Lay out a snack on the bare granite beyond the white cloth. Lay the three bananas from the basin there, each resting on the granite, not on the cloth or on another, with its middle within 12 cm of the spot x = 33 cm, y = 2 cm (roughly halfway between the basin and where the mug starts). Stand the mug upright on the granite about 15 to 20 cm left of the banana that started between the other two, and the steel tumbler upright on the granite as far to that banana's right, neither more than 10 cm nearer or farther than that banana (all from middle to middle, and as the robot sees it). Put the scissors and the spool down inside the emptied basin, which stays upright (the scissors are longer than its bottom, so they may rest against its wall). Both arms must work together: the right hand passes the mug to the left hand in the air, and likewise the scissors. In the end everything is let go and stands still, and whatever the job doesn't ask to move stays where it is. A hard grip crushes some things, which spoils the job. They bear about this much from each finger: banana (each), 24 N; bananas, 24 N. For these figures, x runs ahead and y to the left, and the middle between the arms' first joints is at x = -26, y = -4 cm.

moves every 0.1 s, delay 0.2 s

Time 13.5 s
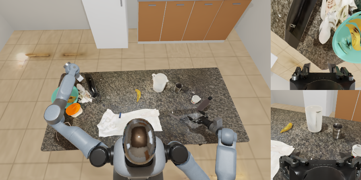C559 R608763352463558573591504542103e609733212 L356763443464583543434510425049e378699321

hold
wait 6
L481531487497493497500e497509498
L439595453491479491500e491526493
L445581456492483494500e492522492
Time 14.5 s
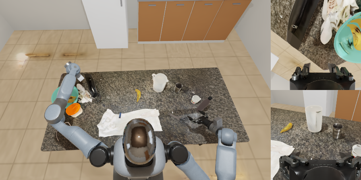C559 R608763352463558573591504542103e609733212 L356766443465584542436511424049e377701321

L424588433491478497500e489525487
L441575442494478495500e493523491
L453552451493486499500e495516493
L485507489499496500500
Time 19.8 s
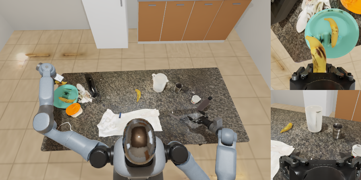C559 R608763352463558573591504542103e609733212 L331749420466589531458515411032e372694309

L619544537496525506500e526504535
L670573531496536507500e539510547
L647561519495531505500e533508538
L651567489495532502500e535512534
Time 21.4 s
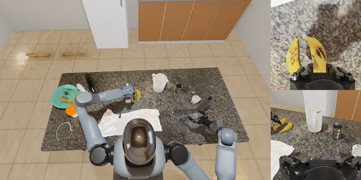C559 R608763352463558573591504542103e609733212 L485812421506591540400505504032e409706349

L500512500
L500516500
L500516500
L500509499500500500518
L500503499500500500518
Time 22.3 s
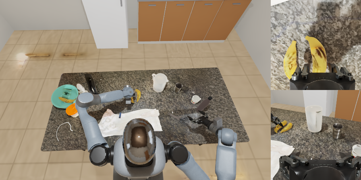C559 R608763352463558573591504542103e609733212 L485817421506591541400505504048e410709349

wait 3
L500495500
L500489500
L500484501
L500482502
L500483501
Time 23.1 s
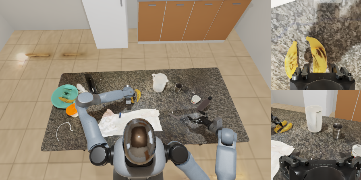C559 R608763352463558573591504542103e609733212 L485815420506591540400505504048e410708349

L499484501
L500489501
L500495501
hold
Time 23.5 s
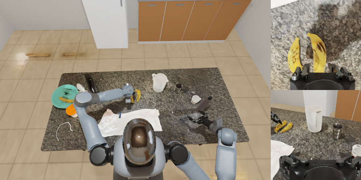C559 R608763352463558573591504542103e609733212 L485809421506591541400505504048e409705348

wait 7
L477491517502495502500e493497496
L415466554505480505500e476490486
L337433583509463508500e456483473
L381449557507473505500e469488480
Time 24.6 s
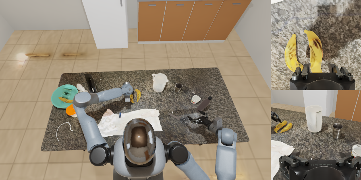C559 R608763352463558573591504542103e609733212 L477806425501591542400503498048e406703347

L362443536506469504500e468489475
L319430515504460504500e460488465
L357443512505469502500e468491471
L394460491503477500500e478495477
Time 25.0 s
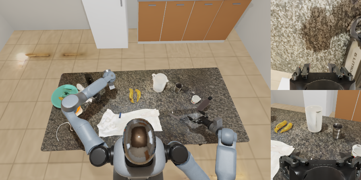C559 R608763352463558573591504542103e609733212 L402776444467585541417495444048e391698335

L424473484500483500500e485496483
L441479490502487500500e488497486
L490497498
L507501502
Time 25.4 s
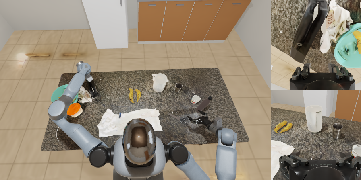C559 R608763352463558573591504542103e609733212 L370764438458584534434497425048e382696326

L502501501
hold
hold
hold
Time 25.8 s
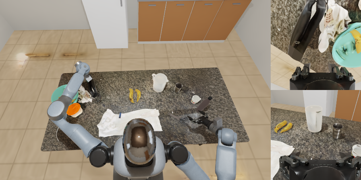C559 R608763352463558573591504542103e609733212 L370764438458584534434497425048e381697324

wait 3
L473530487497493495500e493511495
L411592448493477486500e479533480
L417578451493479489500e480528481
L392584424493473492500e478530474
L419570435498477491500e483525477
L431547441495484498500e487516481
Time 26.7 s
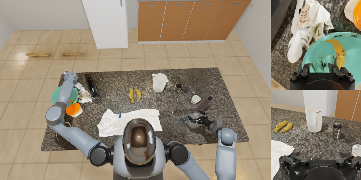C559 R608763352463558573591504542103e609733212 L344791421465592519454501411048e375705318

L482508487499496500500
L511498510
L502499502
L498499499
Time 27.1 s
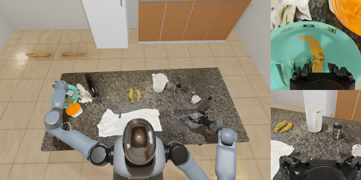C559 R608763352463558573591504542103e609733212 L326807405467594510470499405048e372710313

hold
hold
hold
hold
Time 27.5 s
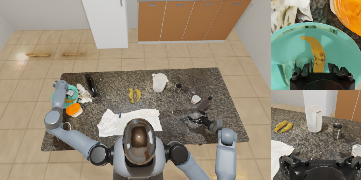C559 R608763352463558573591504542103e609733212 L326806405467594510469499405048e372710313

hold
L498505499502501501500
L497511498504503502500
L497515497504504503500
L498517498504505503500
L498516500502504502500
L496516499
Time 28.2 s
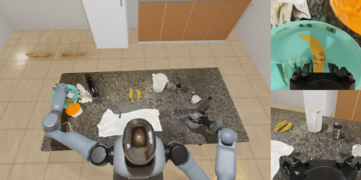C559 R608763352463558573591504542103e609733212 L324810406464591519465506407048e370711310

L496515502
L496515502
L497510500499500500494
L498505499499500500494
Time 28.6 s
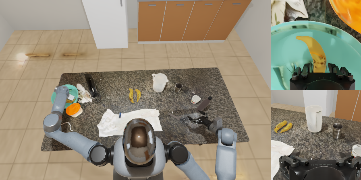C559 R608763352463558573591504542103e609733212 L322815406464591520464506407048e370713310

L500502500500500500488
L502502500500500500488
L502496500500500500488
L502491499499500500488
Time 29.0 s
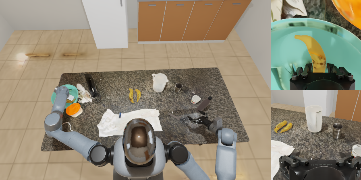C559 R608763352463558573591504542103e609733212 L321816406464591519464505407039e371713311

L501486500500500500488
L500484502501500500488
L500490501500500500488
L500496501500500500494
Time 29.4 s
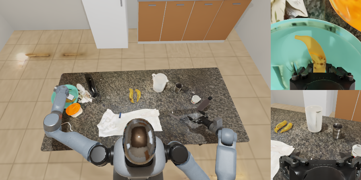C559 R608763352463558573591504542103e609733212 L322812406464591519464505407031e370712310

L500499501500500501494
L500499501500500501494
L500499501500501500504
hold
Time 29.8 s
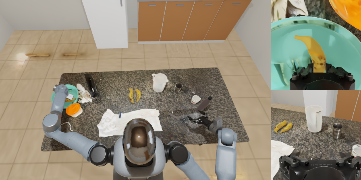C559 R608763352463558573591504542103e609733212 L322811406464591519464505407031e370712309

hold
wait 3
L512465528507504501500e499492497
L536379581524512504500e496477491
L534396569521510502500e497481493
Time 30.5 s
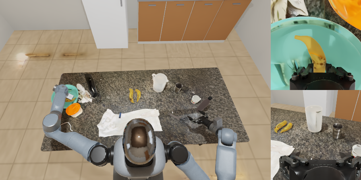C559 R608763352463558573591504542103e609733212 L322807409463590521462506408031e370710309

L542360566525511503500e497478491
L530362545523510507500e496480488
L526401533518507502500e498486492
L509485503503502500500
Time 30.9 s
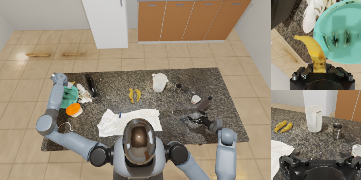C559 R608763352463558573591504542103e609733212 L336747440462571559446535423031e369703306

L497509495
L499503498
L501502500
L501502500
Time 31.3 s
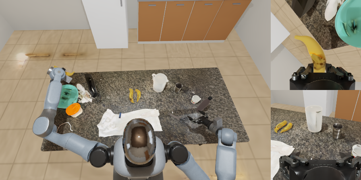C559 R608763352463558573591504542103e609733212 L337743440463569561445537425031e369700305

hold
L529513509497507503500e504500509
L605547526490524508500e516501530
L594541523491521506500e514501527
L648571512487534508500e524505539
L592550502491522506500e515505523
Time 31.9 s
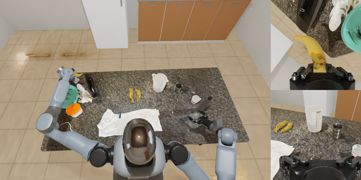C559 R608763352463558573591504542103e609733212 L360753447470573562430527434031e371701310

L669593476483539507500e531511542
L603557479491525505500e519508525
L657593440484538504500e533516538
L592556457490524504500e521511522
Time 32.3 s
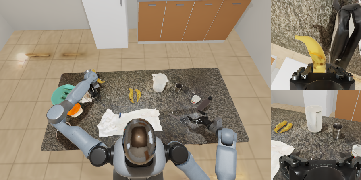C559 R608763352463558573591504542103e609733212 L410780447488581558407511465031e379703324

L613569428486530502500e529515527
L580549439490523502500e522512519
L555534454492515500500e516509513
L509505491
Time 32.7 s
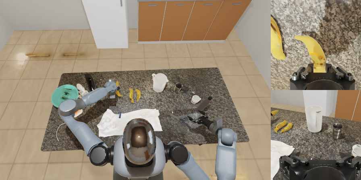C559 R608763352463558573591504542103e609733212 L456806427506590544400505504031e389708335

L494498504
L499499503
L499499502
L499499501
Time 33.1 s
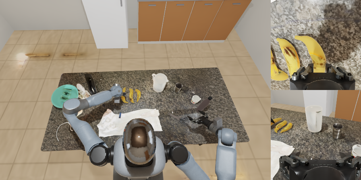C559 R608763352463558573591504542103e609733212 L465812420510591539401505511031e392710338

hold
L500506500
L500512500
L499516499
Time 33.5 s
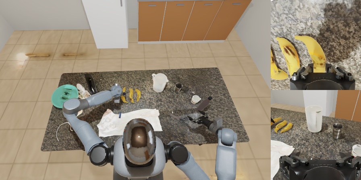C559 R608763352463558573591504542103e609733212 L465812421510591540401505511031e392710338

L500517498
L501510499500500501520
L501505498500500501520
L501502499500500500514
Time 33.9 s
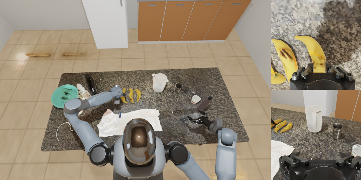C559 R608763352463558573591504542103e609733212 L464817421509591540401505511035e393712338

L500502498
L500502498
L500502498
L500502498
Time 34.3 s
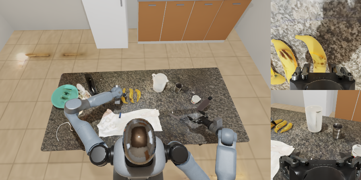C559 R608763352463558573591504542103e609733212 L465817421509591541401505511049e393712339

hold
hold
L499494500
L499488500
L500483502
